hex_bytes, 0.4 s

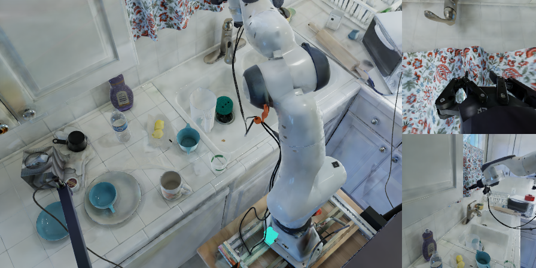R 69 853 1197, -53 47 71, -79 1 -61, 64. Camera 1461, 0 85 53, 100 0 0

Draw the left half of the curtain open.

7FD7F989C800800800430
